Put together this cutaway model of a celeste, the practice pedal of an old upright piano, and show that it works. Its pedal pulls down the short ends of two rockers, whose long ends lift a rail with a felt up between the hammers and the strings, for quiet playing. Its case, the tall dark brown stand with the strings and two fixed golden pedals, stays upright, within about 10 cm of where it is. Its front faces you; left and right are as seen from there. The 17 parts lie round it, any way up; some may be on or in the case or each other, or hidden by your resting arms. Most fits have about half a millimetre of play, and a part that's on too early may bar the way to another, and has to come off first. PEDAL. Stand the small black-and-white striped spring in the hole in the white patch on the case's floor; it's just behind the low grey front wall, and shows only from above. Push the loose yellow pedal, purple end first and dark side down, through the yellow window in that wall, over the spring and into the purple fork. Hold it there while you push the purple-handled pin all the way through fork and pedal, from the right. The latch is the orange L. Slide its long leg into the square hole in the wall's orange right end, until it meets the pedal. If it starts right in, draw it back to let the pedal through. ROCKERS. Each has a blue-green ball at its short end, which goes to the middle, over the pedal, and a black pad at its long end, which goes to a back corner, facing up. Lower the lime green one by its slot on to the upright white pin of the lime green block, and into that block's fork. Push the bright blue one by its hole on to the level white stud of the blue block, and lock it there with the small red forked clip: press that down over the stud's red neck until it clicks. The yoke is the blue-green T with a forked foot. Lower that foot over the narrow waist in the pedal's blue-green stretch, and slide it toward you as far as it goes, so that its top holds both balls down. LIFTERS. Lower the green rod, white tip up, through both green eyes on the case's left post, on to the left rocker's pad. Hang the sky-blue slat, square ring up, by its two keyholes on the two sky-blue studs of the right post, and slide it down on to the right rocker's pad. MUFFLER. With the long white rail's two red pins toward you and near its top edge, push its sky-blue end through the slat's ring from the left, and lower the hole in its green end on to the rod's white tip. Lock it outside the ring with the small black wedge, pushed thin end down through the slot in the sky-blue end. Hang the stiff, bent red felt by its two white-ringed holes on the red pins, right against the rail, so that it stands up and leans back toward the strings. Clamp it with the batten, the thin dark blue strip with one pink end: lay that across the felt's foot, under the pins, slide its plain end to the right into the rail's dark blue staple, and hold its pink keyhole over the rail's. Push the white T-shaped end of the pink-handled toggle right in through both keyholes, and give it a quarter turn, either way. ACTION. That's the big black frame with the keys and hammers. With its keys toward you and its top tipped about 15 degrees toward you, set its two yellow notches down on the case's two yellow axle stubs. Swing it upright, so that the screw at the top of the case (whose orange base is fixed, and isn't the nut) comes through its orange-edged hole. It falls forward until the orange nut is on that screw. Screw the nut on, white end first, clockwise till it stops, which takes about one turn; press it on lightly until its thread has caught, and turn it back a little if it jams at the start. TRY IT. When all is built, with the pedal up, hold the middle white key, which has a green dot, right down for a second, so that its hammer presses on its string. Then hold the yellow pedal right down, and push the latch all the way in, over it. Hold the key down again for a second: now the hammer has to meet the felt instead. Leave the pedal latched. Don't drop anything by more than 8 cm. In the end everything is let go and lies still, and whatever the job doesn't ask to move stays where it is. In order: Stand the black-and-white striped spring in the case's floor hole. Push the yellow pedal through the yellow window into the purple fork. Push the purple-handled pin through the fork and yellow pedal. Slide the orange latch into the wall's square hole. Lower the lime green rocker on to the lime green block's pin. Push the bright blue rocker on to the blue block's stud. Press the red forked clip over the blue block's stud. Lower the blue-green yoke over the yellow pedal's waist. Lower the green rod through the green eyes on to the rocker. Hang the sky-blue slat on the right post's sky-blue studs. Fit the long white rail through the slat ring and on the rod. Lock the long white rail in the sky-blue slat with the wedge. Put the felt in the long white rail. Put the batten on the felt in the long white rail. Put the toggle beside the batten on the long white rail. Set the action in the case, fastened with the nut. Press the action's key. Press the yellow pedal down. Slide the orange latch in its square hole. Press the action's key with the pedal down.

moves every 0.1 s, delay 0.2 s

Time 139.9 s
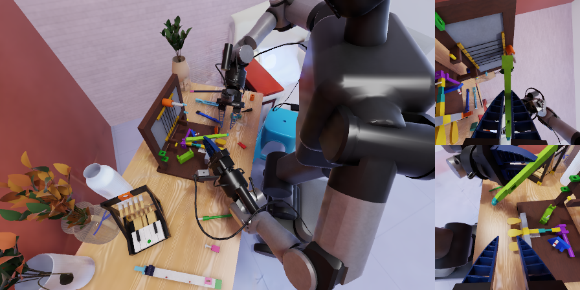C556 R510659375482568429405507530034e569580463 L488643350447473580533406490012e555623249

R502493494487510489500e517522500
R502492493486510489500
R501492494486510489500
R502494495487509489500
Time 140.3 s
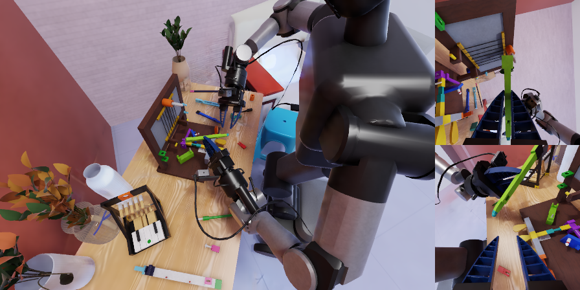C556 R511655372480556420413527541034e574586464 L488643350447473580533406490012e555623249

R502493495487509489500
R502493495486509489500e520527494
R502494495486508490500e522531491
R501494496485509490500
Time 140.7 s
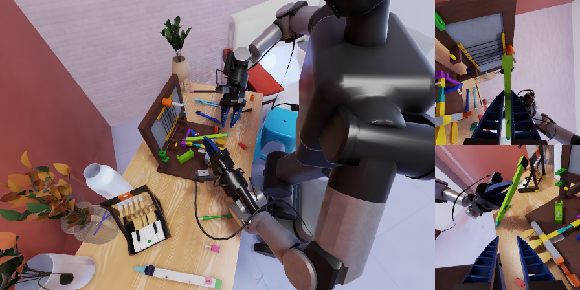C556 R511652370477545414423546544034e578591463 L488643350447473580533406490012e555623249

R501494496485509489500
R500496496485508489500
R500497496485507489500e517528484
R499498496486506490500e518529482
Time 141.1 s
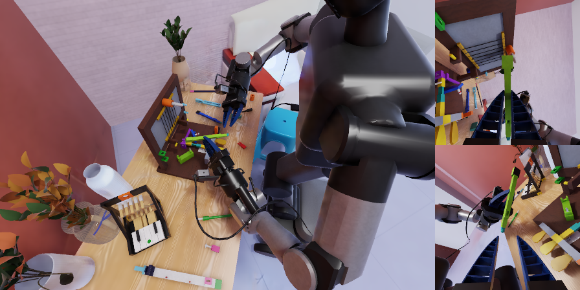C556 R512649367471528408439568540034e586602459 L488643350447473580533406490012e555623249

R498498496486507492500
R498499497489505494500
R500501496491503494500
R498501496491503495500
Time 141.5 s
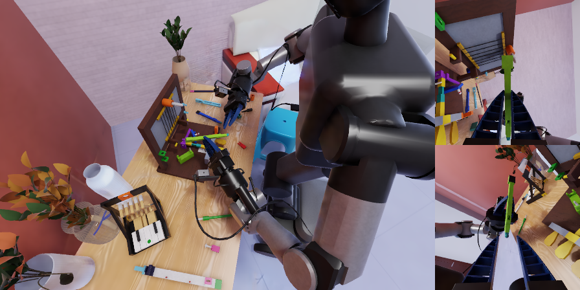C556 R511648366466514407451582530034e592612453 L488643350447473580533406490012e555623249

R498501496491503495500e508519482
R498501497493503495500e509517483
R497500497492503496500
R498502497492503496500
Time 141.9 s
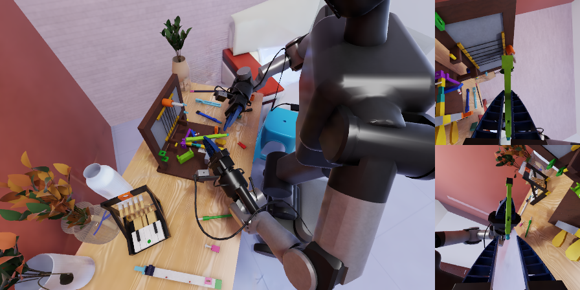C556 R510648364463505407459588522034e594617448 L488643350447473580533406490012e555623249

R498503496492503495500
R498502496492502495500
R499501497494501497500e503511486
Re503507490
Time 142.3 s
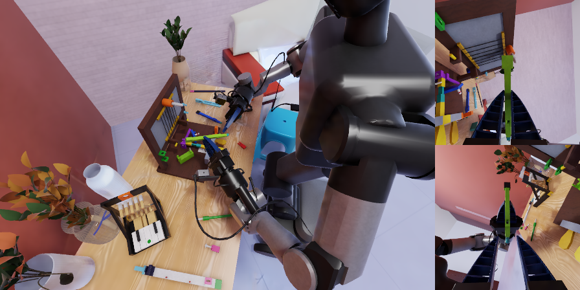C556 R509648363459497409465593513034e595622443 L488643350447473580533406490012e555623249

hold
hold
hold
hold
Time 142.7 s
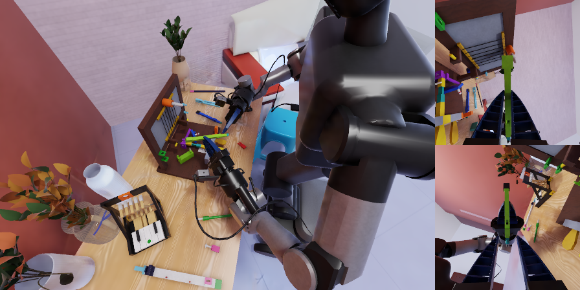C556 R509649363458495409467594510034e596624440 L488643350447473580533406490012e555623249

R498500496500500500489
R496499493500500500489
R496499492500500500493
R497498492
R497498492
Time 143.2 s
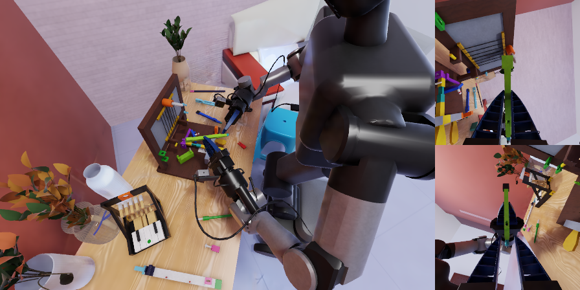C556 R508649362458495410467594510025e595624440 L488643350447473580533406490012e555623249

R497498492
R497498493e498505493
R498498494e499505493
R497497495
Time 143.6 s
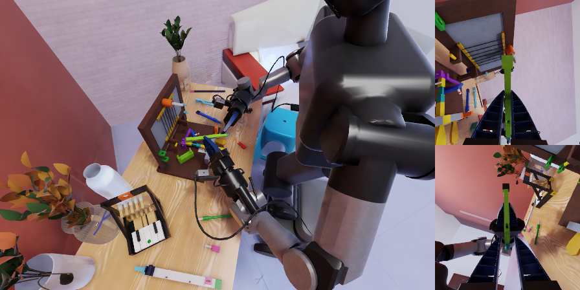C556 R507649359458495409467594510024e594625438 L488643350447473580533406490012e555623249

R498499495
R498499495
R498499494
R498499495
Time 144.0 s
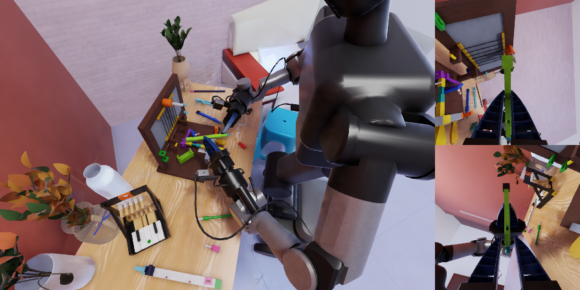C556 R506648357458495410467594510024e594627437 L488643350447473580533406490012e555623249

R498498495
R498499495
R498499494
R498499494
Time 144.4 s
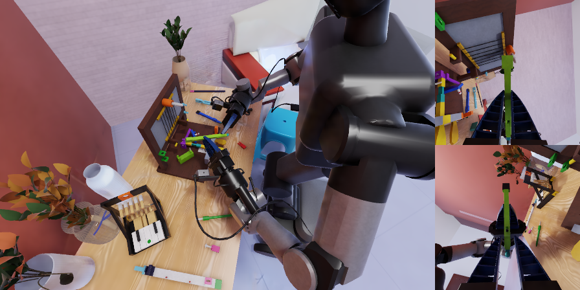C556 R505648356458495410467594510024e594627436 L488643350447473580533406490012e555623249

R498499494
R499499496
R499499498
hold
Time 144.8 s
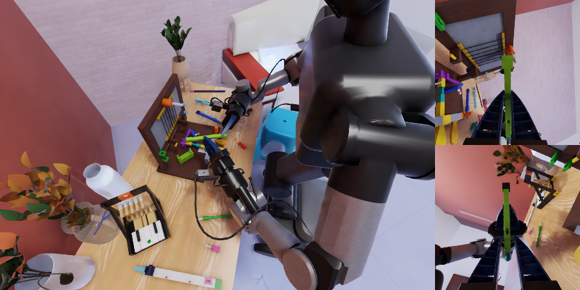C556 R505648354458495410467594510024e593627435 L488643350447473580533406490012e555623249

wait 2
R500499498501499500500
R500499498
R500498499
R500500499
hold
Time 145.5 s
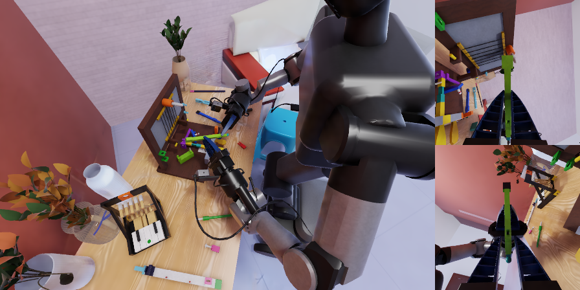C556 R505648354458495409467594510024e592627436 L488643350447473580533406490012e555623249

hold
R500500500500499500475
R500500500500499500475
R500500500500500500488
R501499500500500500489
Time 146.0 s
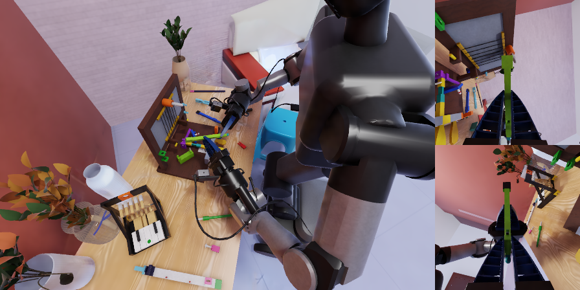C556 R504648353459495409467594510012e592627436 L488643350447473580533406490012e555623249

R501499500500500500489
hold
hold
hold
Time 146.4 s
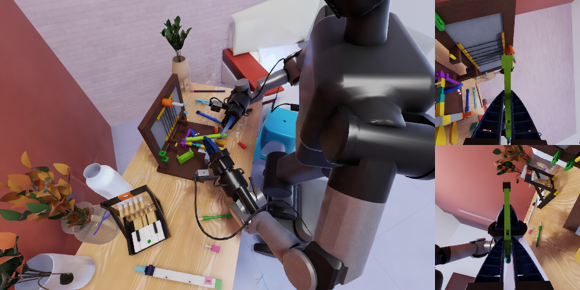C556 R504648353459496409467594511012e592627436 L488643350447472580533406490011e555623249

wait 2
L500500500500500500514
L500500500500500500510
L500500500500500500507
R499502500
R499502500
hold
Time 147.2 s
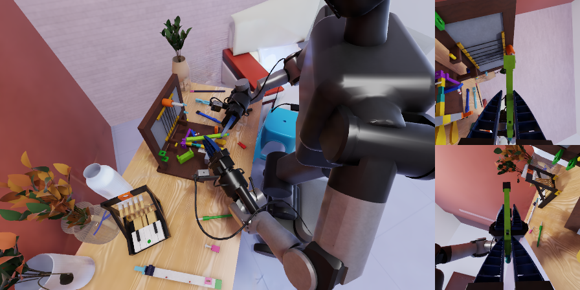C556 R505647353459495409467594510012e592627436 L488643350447473580533406490021e556623249

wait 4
L506504490e505497496
L518510473e512492487
L521513468e513489485
L513509483e507493491
L504503497
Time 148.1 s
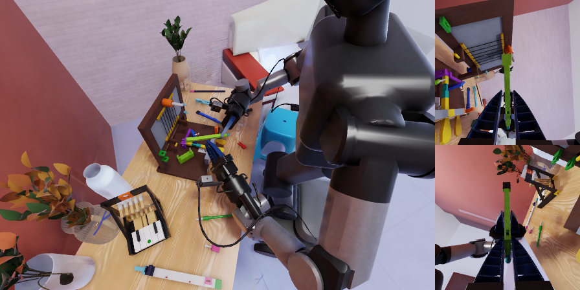C556 R505648353459495409467594510012e592627436 L492645343447472580534407489021e558622247

hold
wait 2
L487495487e492491493
L457480458e475472481
L433460437e464454473
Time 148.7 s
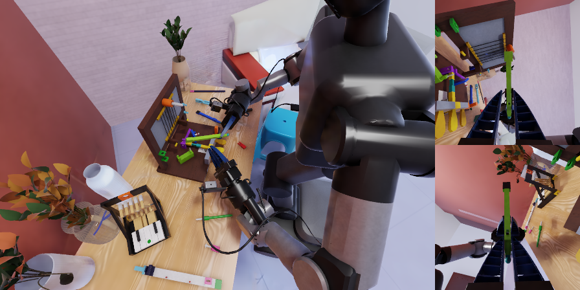C556 R505648353459495409467594510012e592627436 L494646341447473580533406490021e559620245

L442456448e470457478
L474475477e487478490
L495494496
hold
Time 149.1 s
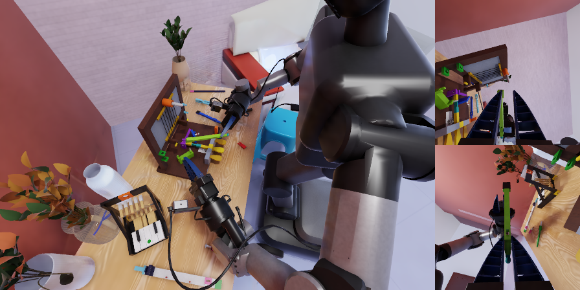C556 R505648353459495409467594510012e592627436 L474633321447473580533406490021e548606237

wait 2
R500501499502497500490e494498503
R499504496509491500490e480492510
R497507497516485500490e465485516
R493508502520484500490e458479518
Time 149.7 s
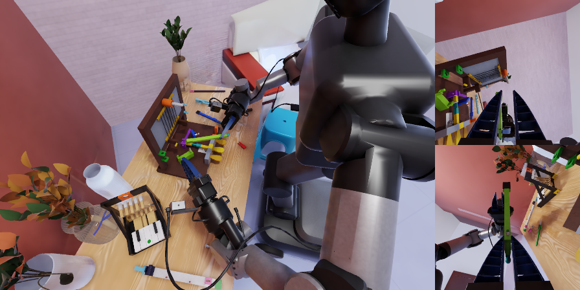C556 R505649353462499408467594512012e589626437 L473633320447473580533406490021e547605236

R489509508521488500490e461477516
R490506509515493501490e474483511
R496500504506496501490e488492504
hold
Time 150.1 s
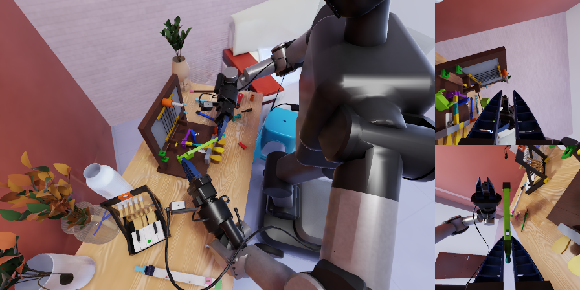C556 R502653354479524405464588530012e576619443 L473633320447473580533406490021e547605236

hold
hold
hold
R501502500501500500490e500500500
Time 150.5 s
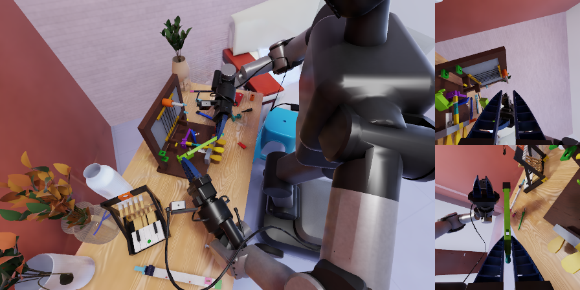C556 R501653355481527406463587532012e573618443 L473633320447473580533406490021e547605236

R501509498504499500490e497499500
R501516496508498500490e493498499
R500523496512497500490e489497498
R499527496515496501490e486496497
R497531498518496503490e484495496
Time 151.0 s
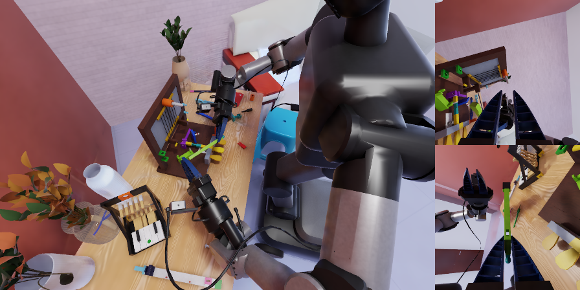C556 R502659354483536408463584539012e571617443 L473633320447473580533406490021e547605236

R493532501520496505490e483494496
R489530504521496506490e481493495
R483527507521497508490e480492495
R477523509521498511490e480491495
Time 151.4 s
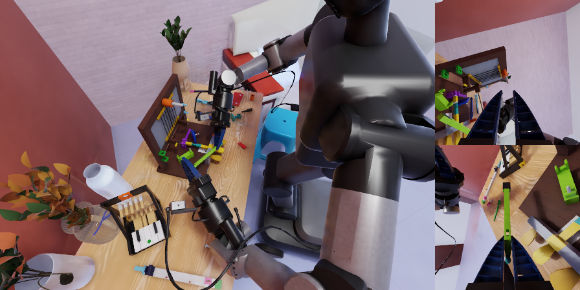C556 R500673355485560421458569559012e565615442 L473633320447473580533406490021e547605236

R473518511520498512490e480490495
R470510511518498514490e481490494
R467504511517499515490e482490495
R468499508515498515490e483490494
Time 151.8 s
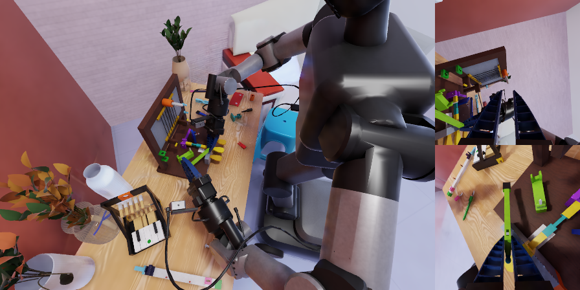C556 R490683361476578442448540576012e557611440 L473633320447473580533406490021e547605236

R469493504512498514490e485490494
R472491503510498513490e487491495
R477490501508498511490e490492496
R481491502505499509490e493494498
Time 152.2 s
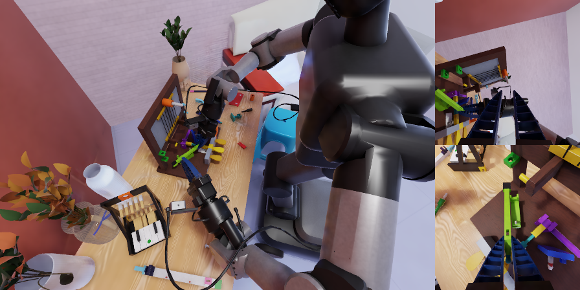C556 R476683365460582459442512580012e551608438 L473633320447473580533406490021e547605236

R489494501503499506490e496496499
R497498500e499498500
hold
hold
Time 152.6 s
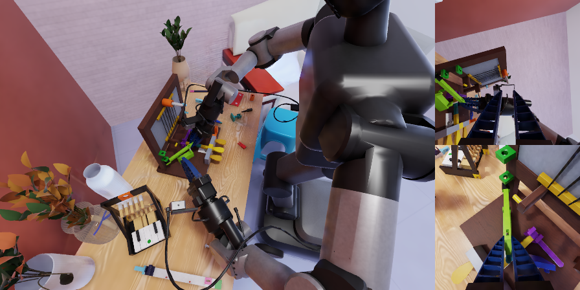C556 R470680366452580464440500580012e548606437 L473633320447473580533406490021e547605236

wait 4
R500502500
R500505500500501500490
R500507500
R501506500
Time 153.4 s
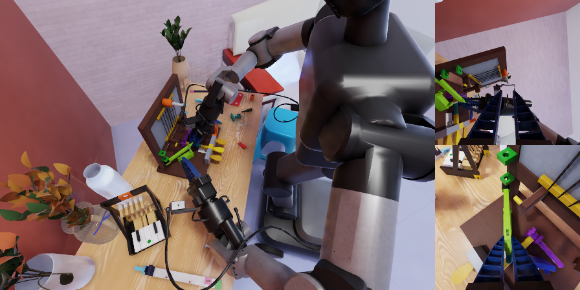C556 R470680365451580464440500580012e548606436 L473633320447473580533406490021e547605236

R501506501
R501506501
R501507501
R501506501
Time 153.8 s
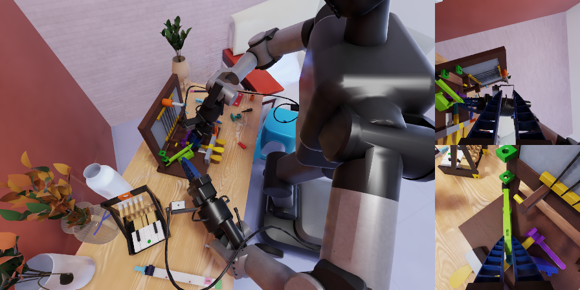C556 R470682365451579464440500580012e548606436 L473633320447473580533406490021e547605236

R501507501
R501509501
R502511501
R502510501
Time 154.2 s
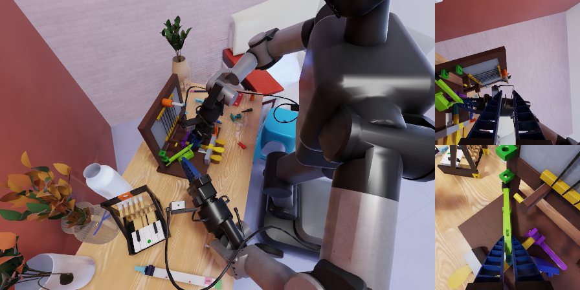C556 R470682365451579464440500580012e549607436 L473633320447473580533406490021e547605236

R500500500500500500490
R500500500
hold
hold
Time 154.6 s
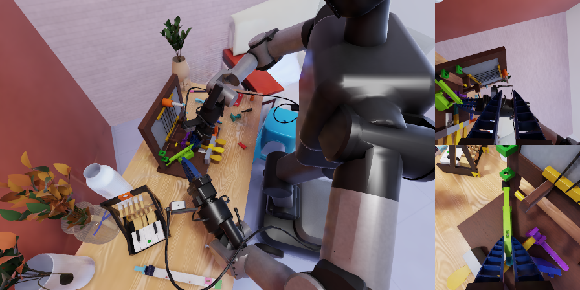C556 R470683365451579464440500580012e549607435 L473633320447473580533406490021e547605236

hold
hold
R500501500500500500508
R501501500
R501501500500501499500
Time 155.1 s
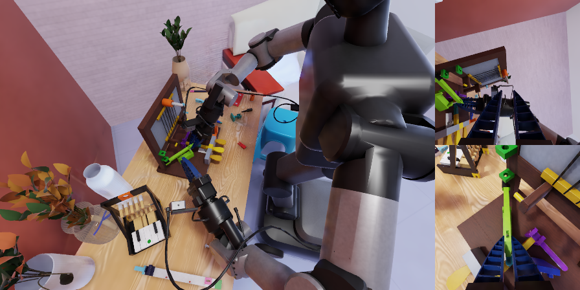C556 R470683365451579464440500580012e549607435 L473633320447473580533406490021e547605236

R501502500
hold
R500502501
R500502500
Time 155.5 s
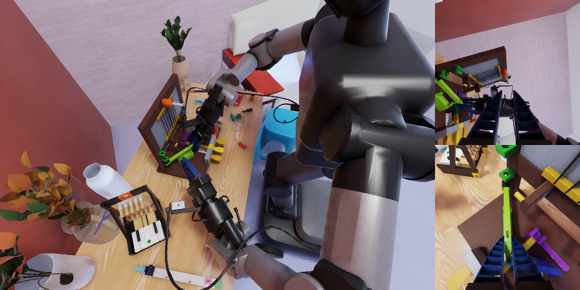C556 R470683365451579464441500580012e549607435 L473633320447473580533406490021e547605236

R501503500
R501503500500500499500
R500503500
R500503500
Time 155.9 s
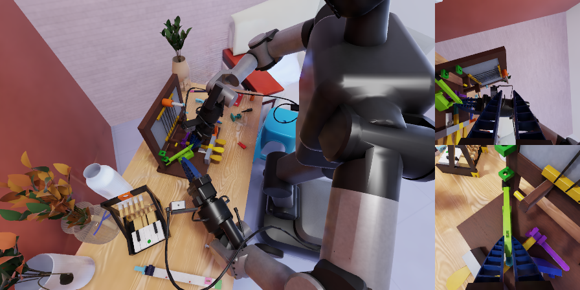C556 R470684365451580464441500581012e549607435 L473633320447473580533406490021e547605236

R500502500501500499500
hold
hold
hold
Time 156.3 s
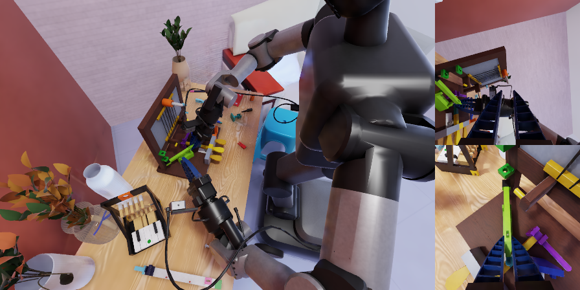C556 R470685365452580464441501581012e548608434 L473633320447473580533406490021e547605236

hold
R500502500
R500503500
R500503500501500499500
R500503500
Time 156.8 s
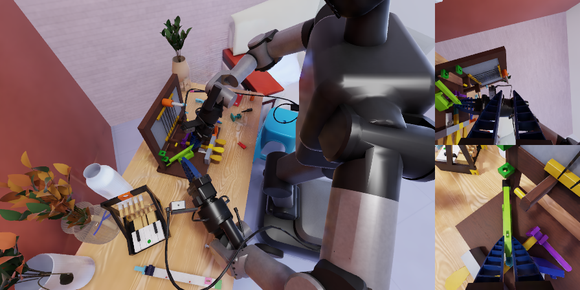C556 R470685365452581465441501581012e548607434 L473633320447473580533406490021e547605236

R500503500
R500504500501500499500
R500504500
R500503500501500499500
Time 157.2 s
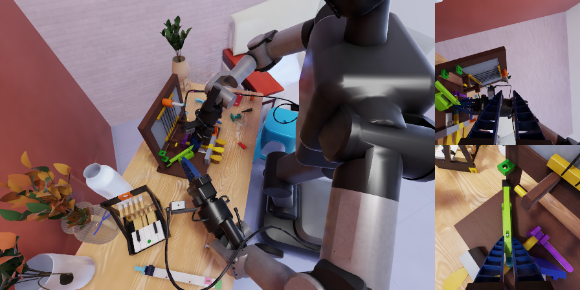C556 R470686365453581465441500581012e548608433 L473633320447473580533406490021e547605236

hold
hold
hold
hold
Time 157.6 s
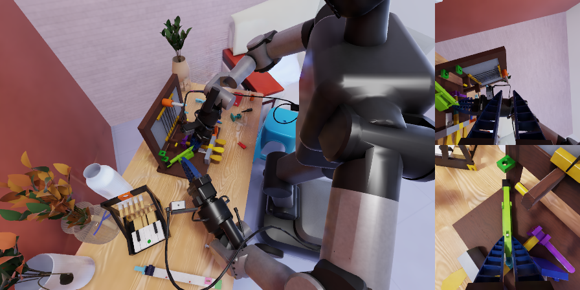C556 R470687365454582466441500581012e547608432 L473633320447473580533406490021e547605236

R500500499500500500514
R500500499500500500508
hold
hold
hold
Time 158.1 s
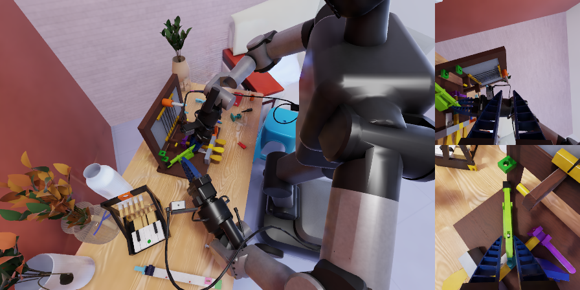C556 R470687365454582466441500581021e547608433 L473633320447473580533406490021e547605236

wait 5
R502494503e501497505
R509481508e505491516
R515470512e508487524
R513474509e508489521
R507488503e504495510
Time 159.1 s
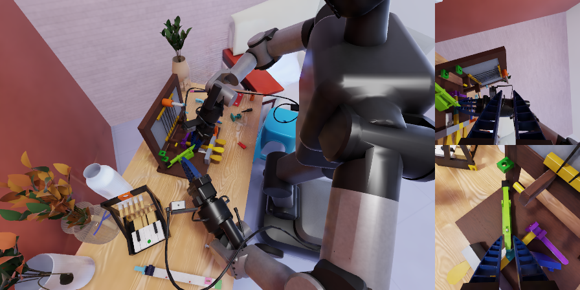C556 R472683367454583467441500581021e548606436 L473633320447473580533406490021e547605236

R503497500
hold
hold
hold
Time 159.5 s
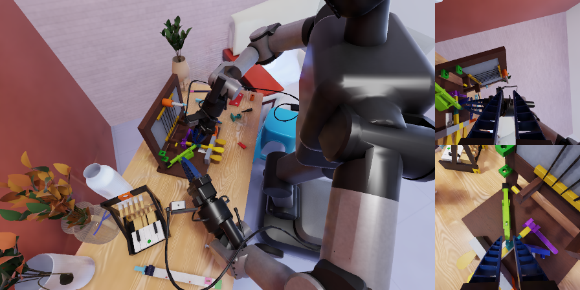C556 R475678369454582467441500581021e550603440 L473633320447473580533406490021e547605236

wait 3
R508500504e505499506
R526500513501500499500e515497518
R541500520502501498500e524495526
R538501516e522496522
R519501506e511498510
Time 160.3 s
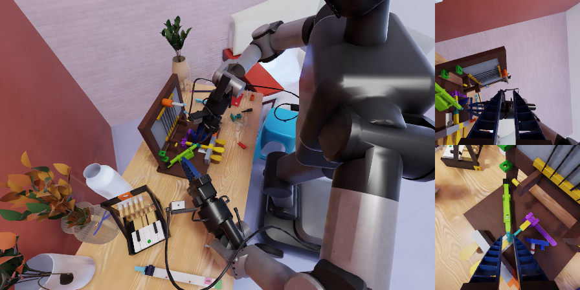C556 R481677372454583467442500581021e553602444 L473633320447473580533406490021e547605236

R505501501
hold
hold
hold
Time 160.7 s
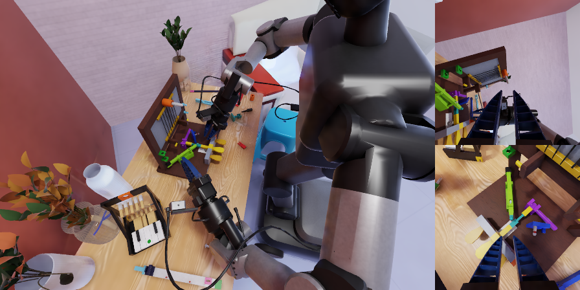C556 R488677375455583468442500581021e557601449 L473633320447473580533406490021e547605236

R500504507501503497500e499498500
R499511525502510491500e495493501
R496518548504520485500e490487501
R495518568506530480500e487481501
R498511575506536478500e485477501
R499499574505539479500e485475501
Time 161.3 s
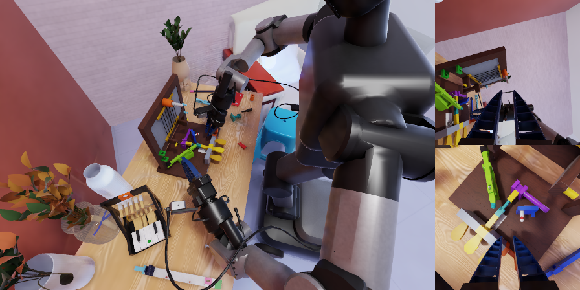C556 R489683388465591479461506592021e555598449 L473633320447473580533406490021e547605236

R501490565504538481500e486475500
R501483552502535485500e488478499
R500482536501528489500e491482499
R498486521500517494500e494488499
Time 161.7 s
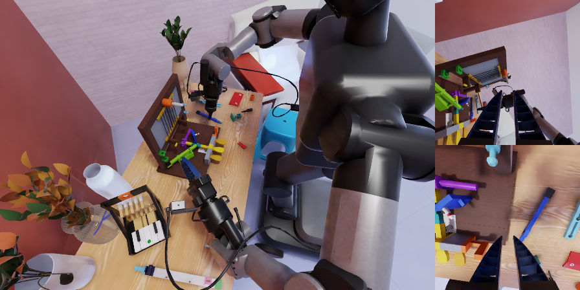C556 R491683415490599497517505598021e550589449 L473633320447473580533406490021e547605236

R497493508500506498500e497495499
R499498502
hold
hold
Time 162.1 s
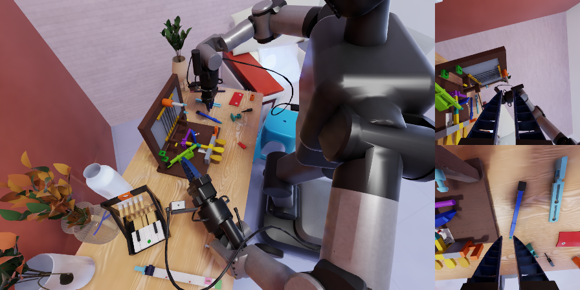C556 R491679423497600498537503593021e548585449 L473633320447473580533406490021e547605236

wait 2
R498503501500502500500e498501498
R496511505499505498500e495504493
R495520510499508497500e491508488
R493525516500510497500e489510484
R492525518501510497500e488510483
